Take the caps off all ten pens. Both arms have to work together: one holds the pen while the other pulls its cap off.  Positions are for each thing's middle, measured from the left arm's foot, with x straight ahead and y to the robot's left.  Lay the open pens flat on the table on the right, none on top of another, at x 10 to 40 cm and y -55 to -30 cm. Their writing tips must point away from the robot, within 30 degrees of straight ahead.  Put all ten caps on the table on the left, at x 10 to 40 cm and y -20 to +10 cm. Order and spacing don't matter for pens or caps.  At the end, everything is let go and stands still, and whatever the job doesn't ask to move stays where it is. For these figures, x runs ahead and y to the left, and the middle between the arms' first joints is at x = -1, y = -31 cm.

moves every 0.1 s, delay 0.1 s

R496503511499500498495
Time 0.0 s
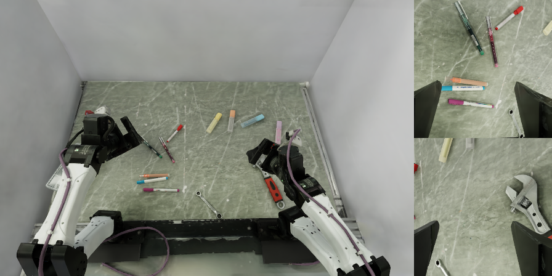C558 R553707357479552583587549490089 L437693360512570570586457527089

R493507522498500497495
R489509533498501494490
R487501542501501493493
R485488549506500493490
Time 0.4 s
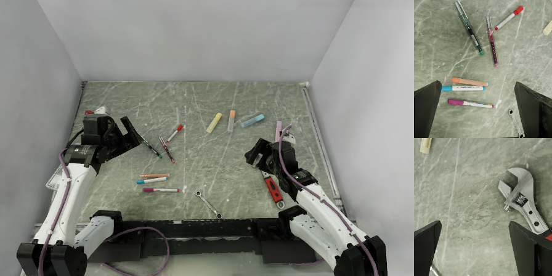C558 R552717359483564575589542484081 L437693360512570570586457527089

R484478555510500494494
R484478558510501493490
R484483555508500492494
R484487553507500492490
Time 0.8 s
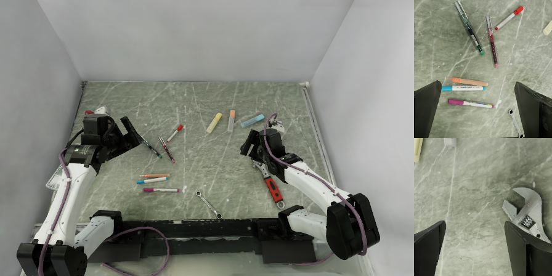C558 R548720371488568573593534483070 L437693360512570570586457527089

R485488552506500492494
R485489551506501491490
R485490551505501491494
R485491550504501490490
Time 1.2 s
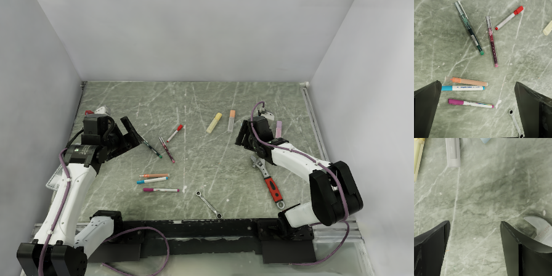C558 R544722383494570571595526483060 L437693360512570570586457527089

R486493549503500490494
R487495548502500489490
R488498544501500489494
R489501541499501488490
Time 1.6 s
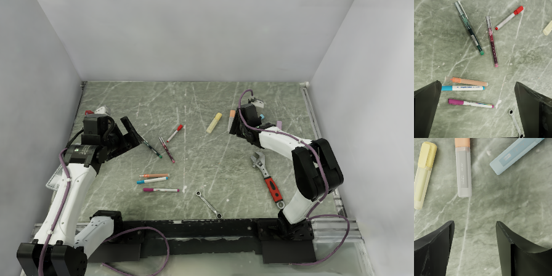C558 R540724397499571571597518483049 L437693360512570570586457527089

R489502538499501488494
R493499527499501490495
R495503520499500491500
R498505515499500491500
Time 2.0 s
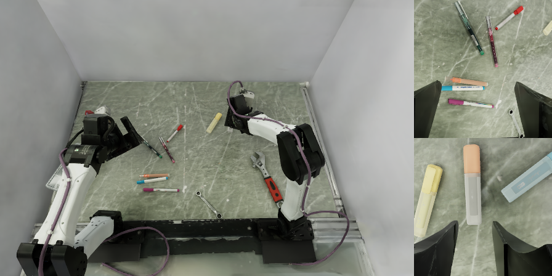C558 R536727407505572569598511482042 L437693360512570570586457527089

R497507516500500492500
R497505515500500493500
R497504511501500494500
R497500510502500495500
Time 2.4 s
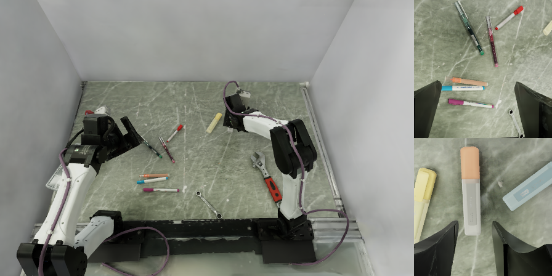C558 R536732411509575566598504482041 L437693360512570570586457527089

R497498509503501496500
R497498509503500496500
R496498510503500497500
R496498512504500497500
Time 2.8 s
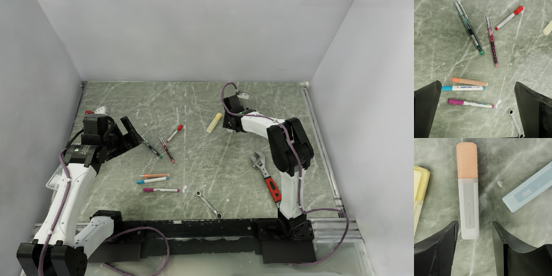C558 R536735410511576564598501482041 L437693360512570570586457527089

R495495512505500498500
R495492512505500498500
R495489512506500498500
R495488512506500498500
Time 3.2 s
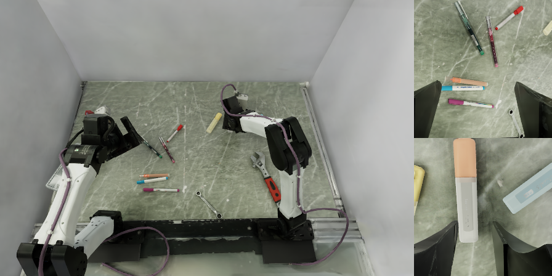C558 R536738410512576564598500482041 L437693360512570570586457527089

R495488512506500499500
R495488511505500499500
R495489510505500499500
R497492507503501499500
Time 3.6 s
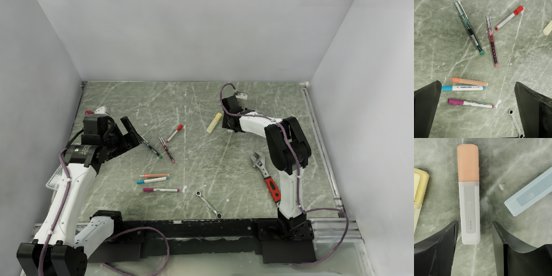C558 R535736412512575566598500482041 L437693360512570570586457527089

R499497503
hold
R502502499
R501502498
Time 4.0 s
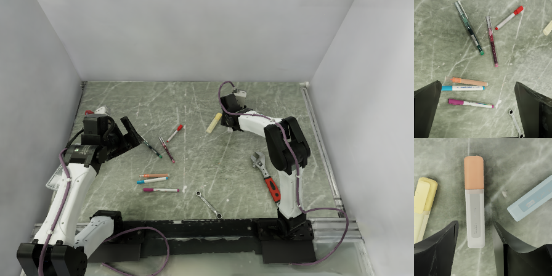C558 R534734414513572568598499482041 L437693360512570570586457527089

R501502498
R501501498
R501501498
R501501498
R501501498
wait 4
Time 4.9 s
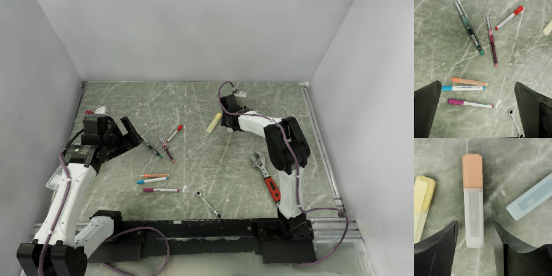C558 R535735413513573567598499482041 L437693360512570570586457527089

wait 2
R499509502501499501500
R498518503501498501500
R498521503
R499522501
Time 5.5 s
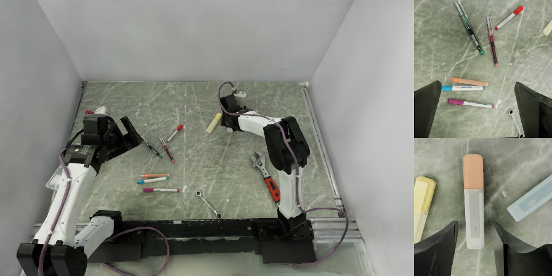C558 R534736414513573567598499482041 L437693360512570570586457527089

R499517498
R500511498
R499508498
R500508498
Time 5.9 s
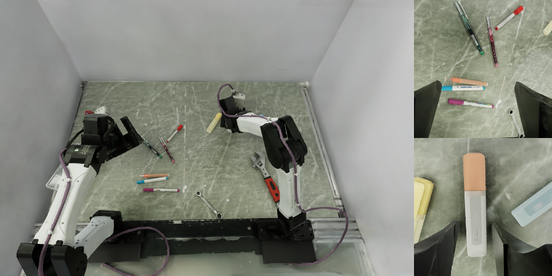C558 R534739415513572568598499482041 L437693360512570570586457527089

R500509497
R501509496
R501508496499498500460
R500506498499498500460
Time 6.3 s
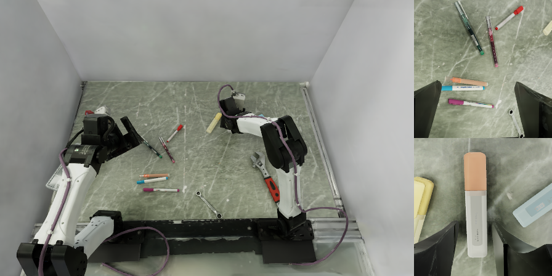C558 R534740414512572568598500482035 L437693360512570570586457527089

R500487500500499500472
R500473499499499499478
R500458498499500500478
R500458498499500500478
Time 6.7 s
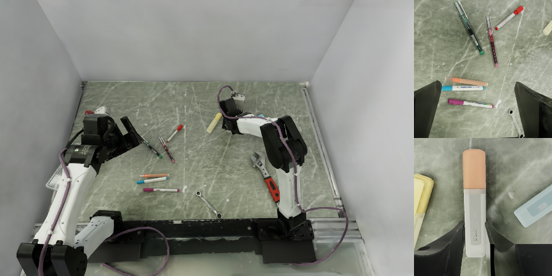C558 R534740414512573568599499484023 L437693360512570570586457527089

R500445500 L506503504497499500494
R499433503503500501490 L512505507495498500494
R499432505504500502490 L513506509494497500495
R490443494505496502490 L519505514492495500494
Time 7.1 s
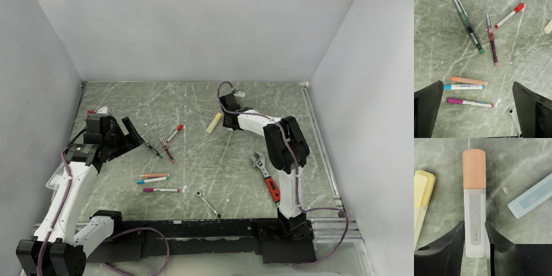C558 R534735413513575565599497484023 L438694360513571569586458528084

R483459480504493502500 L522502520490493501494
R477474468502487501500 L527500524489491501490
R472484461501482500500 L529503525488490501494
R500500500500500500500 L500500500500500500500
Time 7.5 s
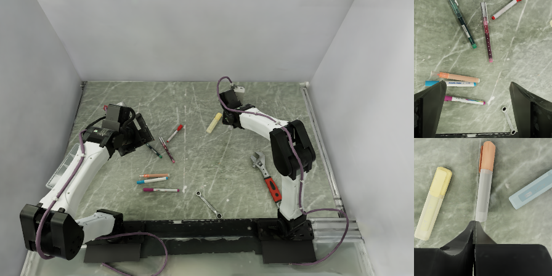C558 R532725411509574567599499488000 L446699365512580559586462533077

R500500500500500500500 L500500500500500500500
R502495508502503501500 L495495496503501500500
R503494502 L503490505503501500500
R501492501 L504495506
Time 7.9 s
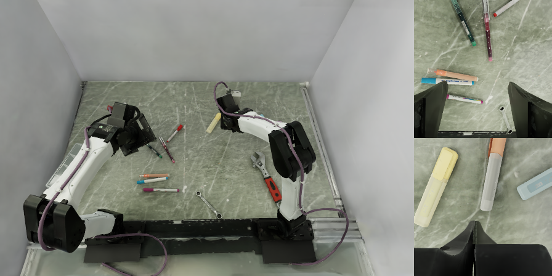C558 R529728406505576565600497495000 L448701365511583555586464537073

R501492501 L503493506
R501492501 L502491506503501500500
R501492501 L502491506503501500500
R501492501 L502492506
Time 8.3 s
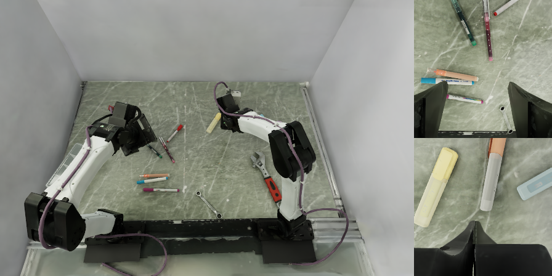C558 R529728406505576565600497495000 L448702365511584554586465537073

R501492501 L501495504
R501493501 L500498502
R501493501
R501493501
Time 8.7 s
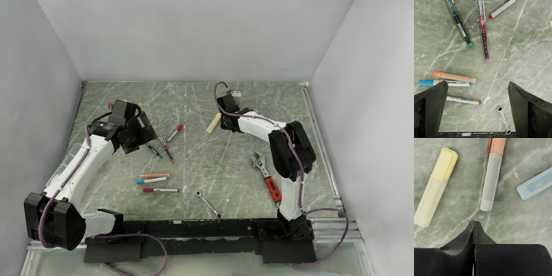C558 R529728406505576565600497495000 L449700367511582555586464536073

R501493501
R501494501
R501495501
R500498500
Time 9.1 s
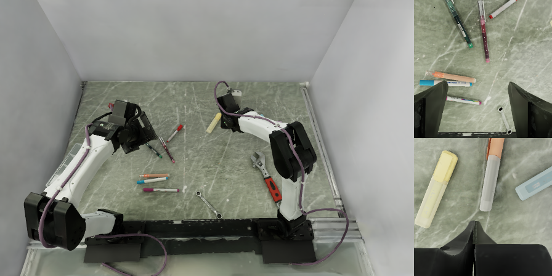C558 R529727406506575566600498494000 L449700367511582555586464536073

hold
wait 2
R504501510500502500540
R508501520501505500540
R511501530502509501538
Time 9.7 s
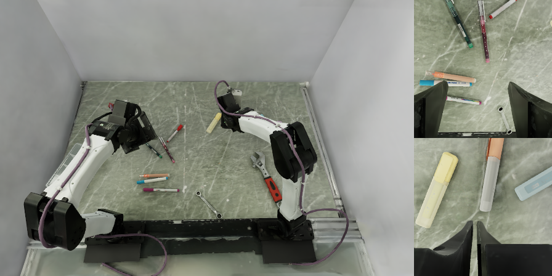C558 R529726407506574567600498493022 L449700367511582555586464536073

R513504538503512501507
R514521534502514500500
R513535526500514500500
R508543516499510499500
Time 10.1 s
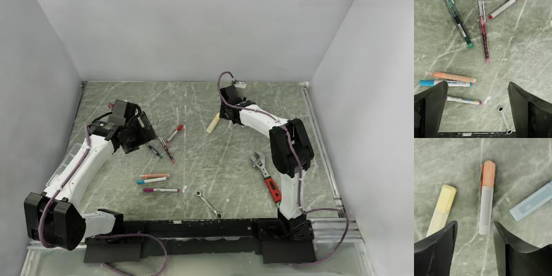C558 R532724416511571570599501483044 L449700367511582555586464536073

R503541513500506500500
R501531512502503501500
R500524511502502501500
R502521508
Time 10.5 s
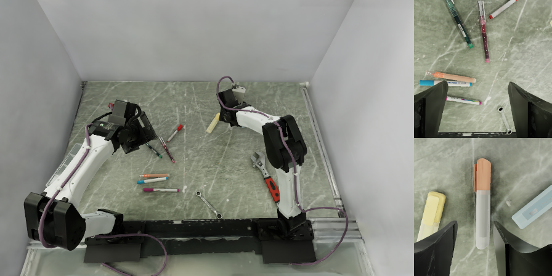C558 R533732419515571569598501478044 L449700367511582555586464536073

R503522504
R501520502
R499516502
R495512503
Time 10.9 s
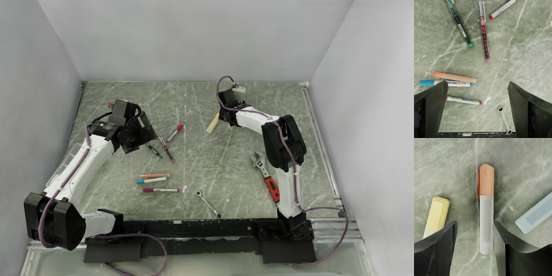C558 R532732420515570570597502478044 L449700367511582555586464536073

R492508503
R489503503
R488501501497501499500
R490506499497500498500
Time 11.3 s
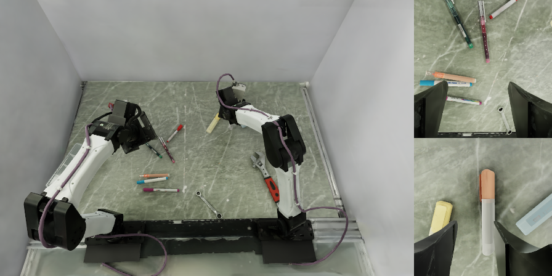C558 R532729421516569571597503476044 L449700367511582555586464536073

R492511497496500498500
R495516496496499498500
R497516498496500498500
R497515499497500498500
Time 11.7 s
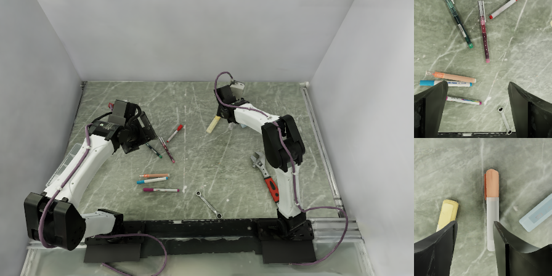C558 R530728421516569570597503475044 L449700367511582555586464536073

R497515499497500498500
R496513499497499498500
R497510499
R498503500
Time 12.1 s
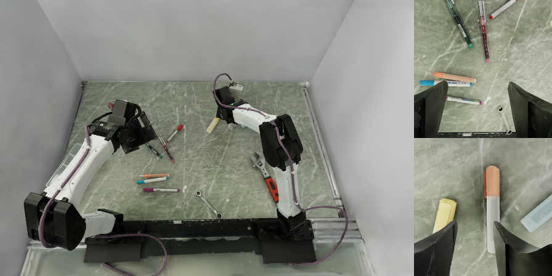C558 R530731421517571568597501475044 L449700367511582555586464536073

R499498501
R499497502
R500498501
hold
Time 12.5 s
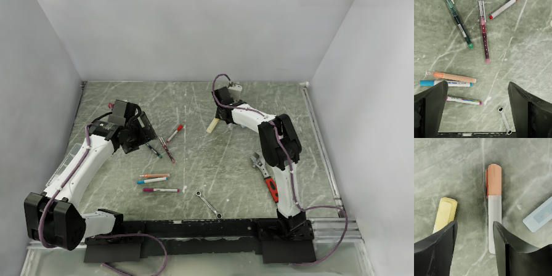C558 R529732421517571568597500476044 L449700367511582555586464536073

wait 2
R511500497
R523501494499501500500
R522505494
R517505495
R508503502503500502500
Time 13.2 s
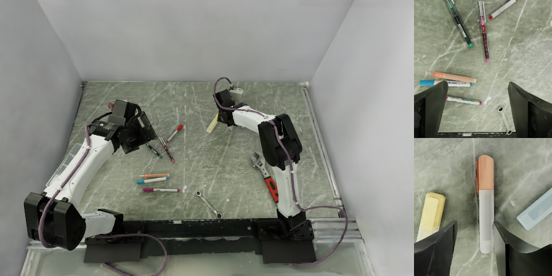C558 R532735418519573566597497476044 L449700367511582555586464536073

R501507504504499503500
R500510503503498503500
R500512501502498502500
R501511500
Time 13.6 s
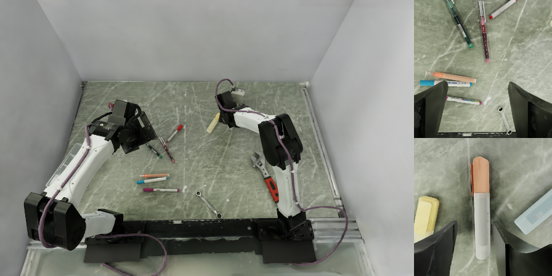C558 R534737419519572567597499475044 L449700367511582555586464536073

R502511499
R501510498
R501510498
R499509498
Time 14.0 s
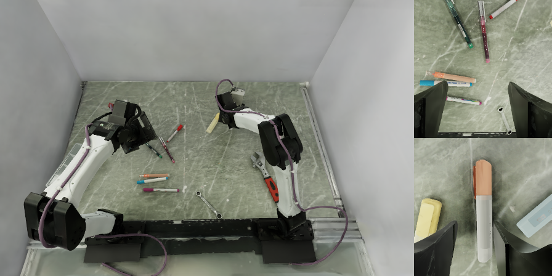C558 R533737420518571569597500475044 L449700367511582555586464536073

R497508499
R495505499
R494502500
R492497501
R490493501
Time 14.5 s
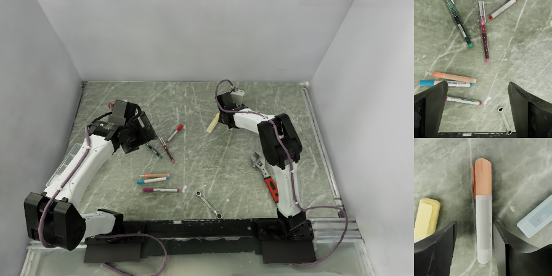C558 R533738420518571568597499475044 L449700367511582556586464536073

R490491498
R492490495
R496493495
R498495496
